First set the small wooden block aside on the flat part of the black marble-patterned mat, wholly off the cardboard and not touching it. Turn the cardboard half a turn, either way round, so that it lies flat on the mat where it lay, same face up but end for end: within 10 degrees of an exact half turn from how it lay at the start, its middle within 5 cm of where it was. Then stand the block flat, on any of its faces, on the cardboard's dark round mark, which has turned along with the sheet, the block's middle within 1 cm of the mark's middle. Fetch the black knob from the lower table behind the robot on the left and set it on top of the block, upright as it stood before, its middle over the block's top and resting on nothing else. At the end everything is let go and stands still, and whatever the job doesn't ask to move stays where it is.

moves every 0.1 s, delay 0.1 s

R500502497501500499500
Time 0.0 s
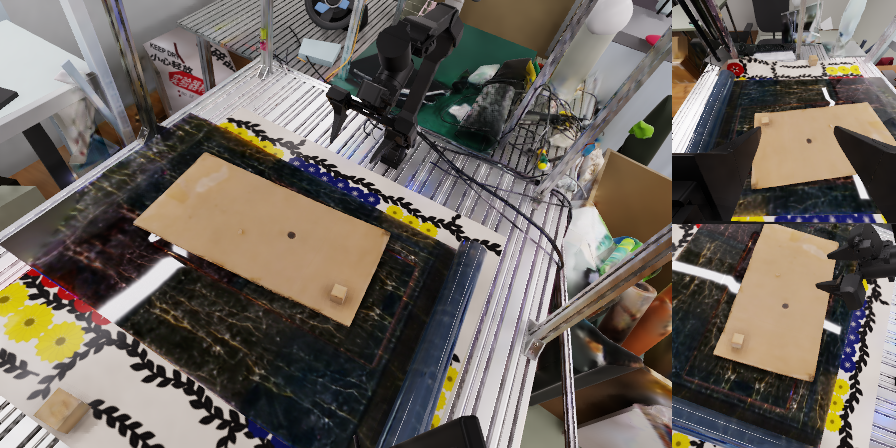C553 R523626388460563434414499551086

R498509488503499498500
R497518476506497496500
R496528466509496495500
R497538458512495494500
R500546453513495493500
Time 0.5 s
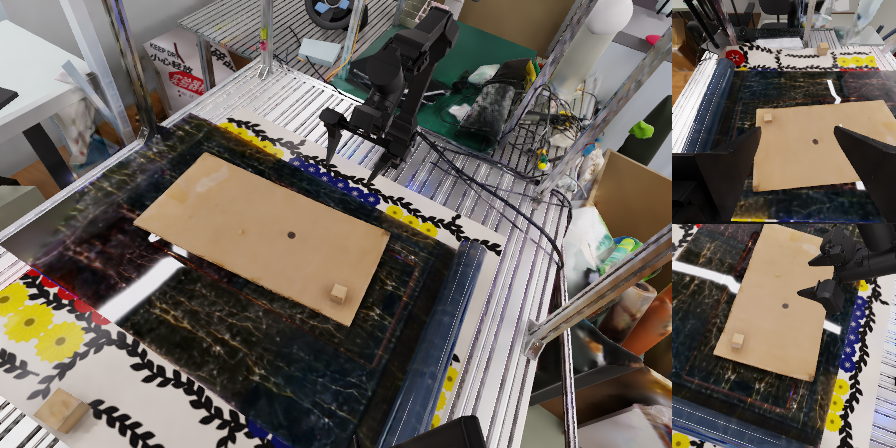C553 R522637375468573440411499546086

R503555452514494492500
R506560454515494493500
R508563459515495493500
R510561465513495494500
R511555473511496495500
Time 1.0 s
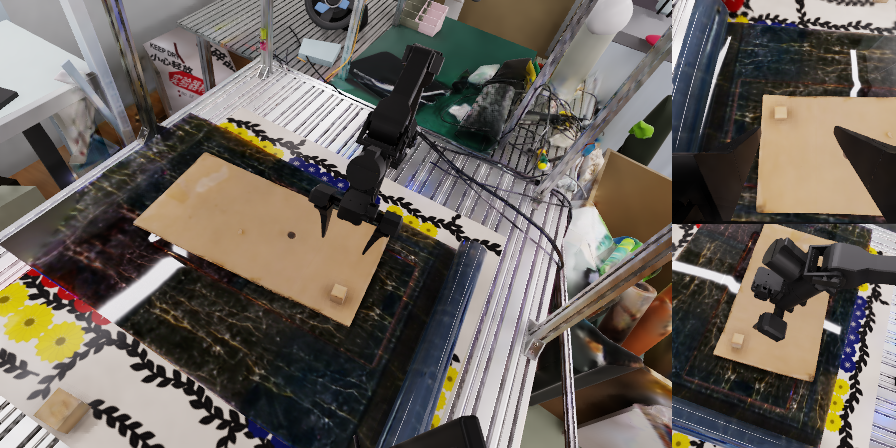C553 R525667354484590459407500537086

R509543481508497497500
R506526488505498499500
R502510496
hold
hold
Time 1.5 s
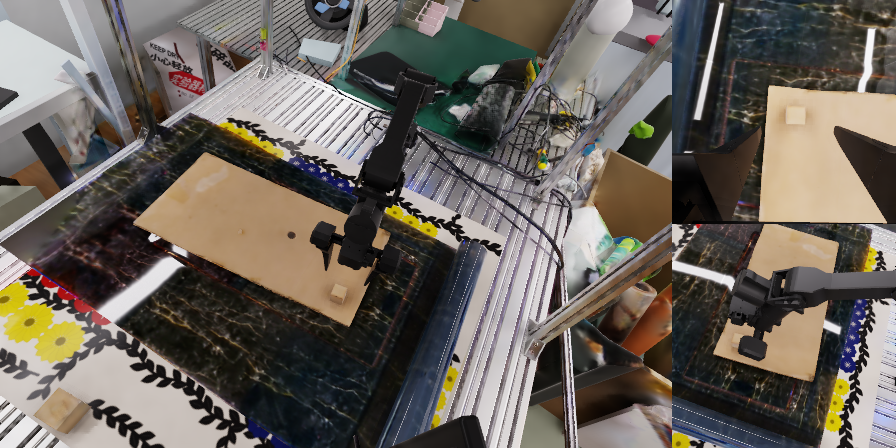C553 R528680349488593466406500534086

hold
hold
R500505498500500500475
R499511496500500500475
R498513496500500500488
R498512496500499500508
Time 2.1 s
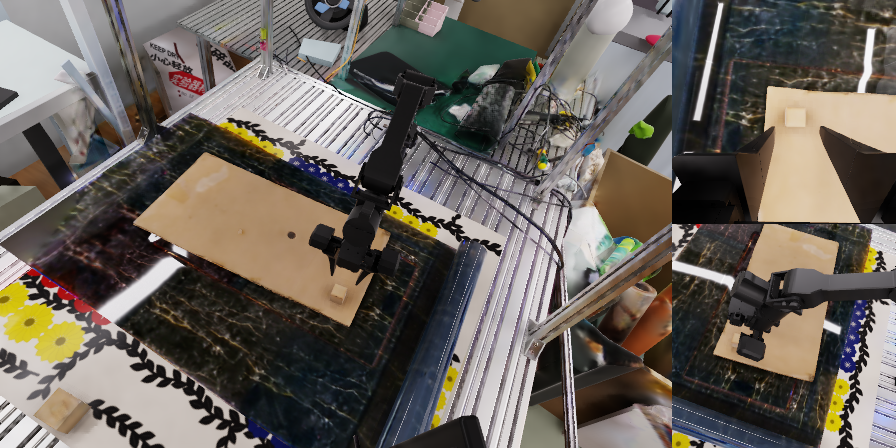C553 R528683348487593466406500534063

R498511497
R498510497
R499509498
R499508498500500499495
R499507498500500499495
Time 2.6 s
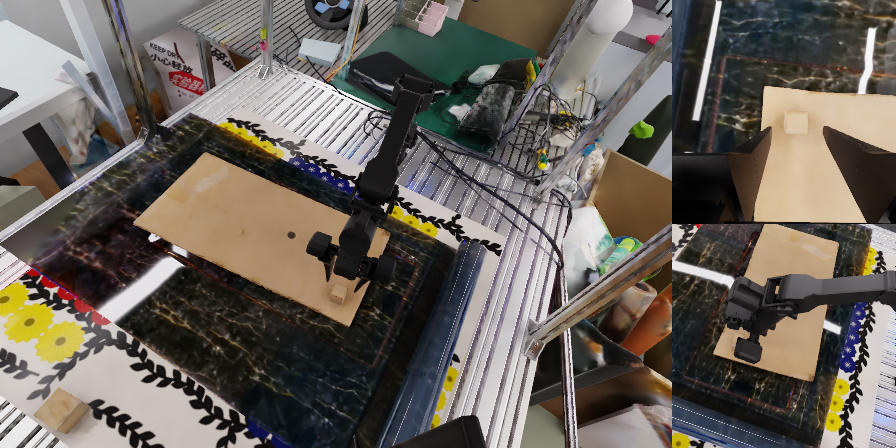C553 R527687347488593465406500534059

R499507497
R500506497
R499506498
R499505498
R499505498
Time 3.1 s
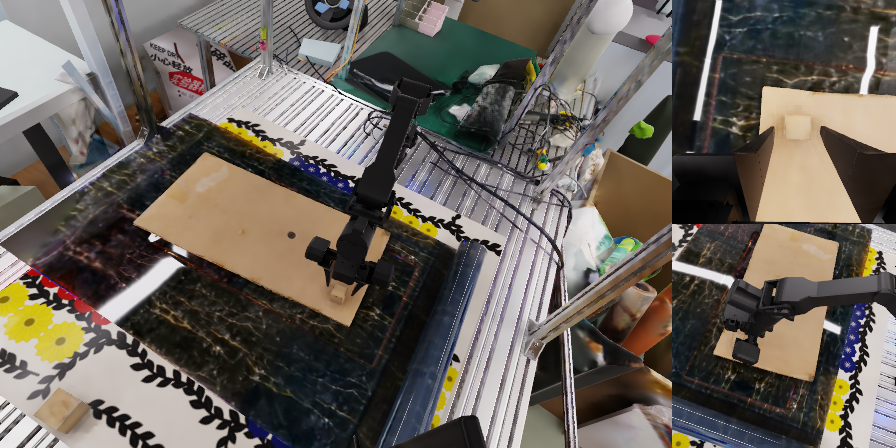C553 R527690346488593465406500533054

R499505498
R499505498
R499504498
R499504498
R499505498
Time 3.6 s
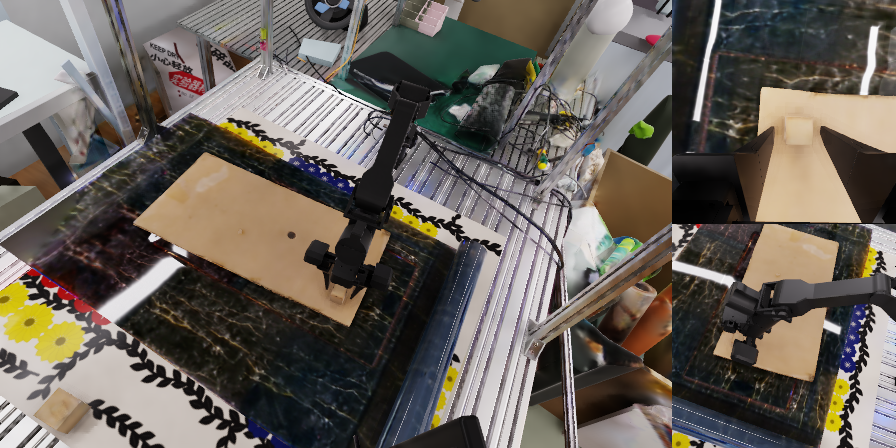C553 R527692345488593466406500533054

R499505498
R499505499
R499504498
R499503499500499500465
R499501499500499500465
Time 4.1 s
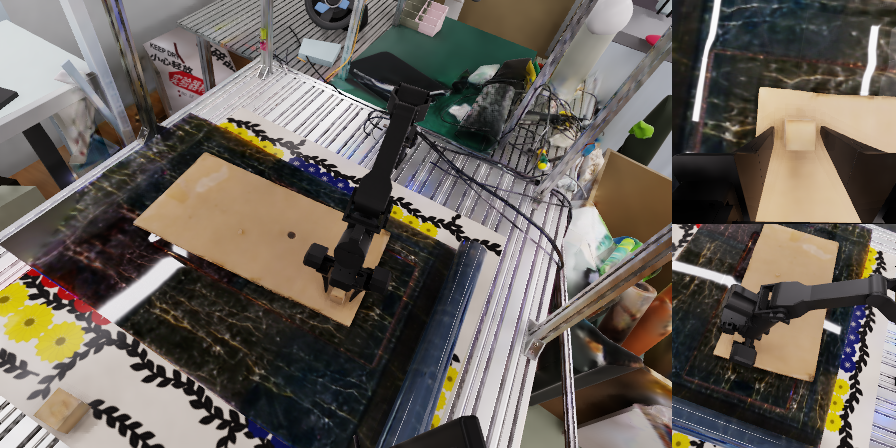C553 R526694344488593466406500533047

R500501500500500500478
R499500500500500500492
R500501500500500500493
R499500500500500501493
hold
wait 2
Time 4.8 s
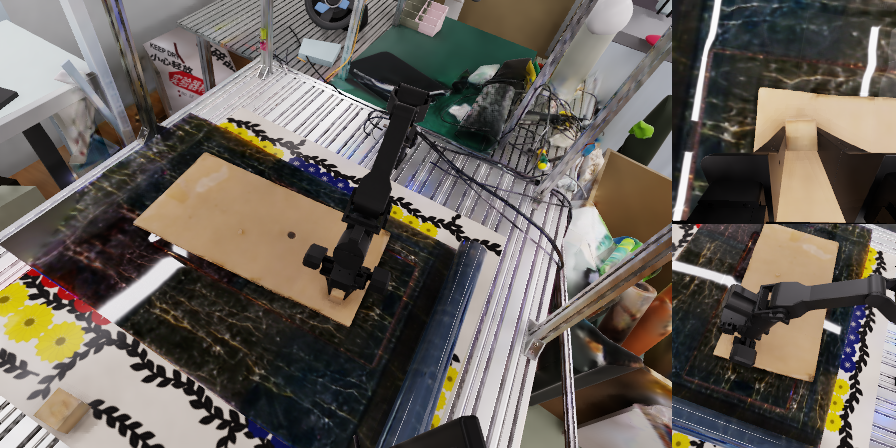C553 R526694344488593465406500533026

hold
R502485503
R502470507
R502476505
R501491501
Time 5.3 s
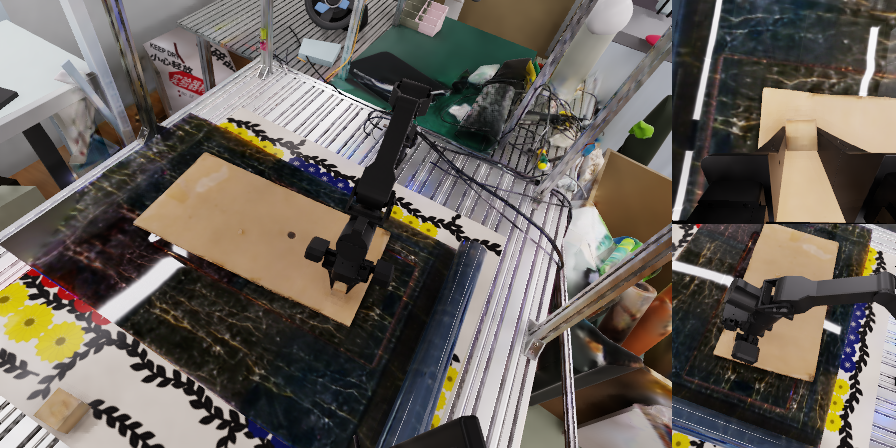C553 R527686346488593465406500533026

hold
hold
hold
R494501501500501500490
R479500505500505500490
R458500511500510500490
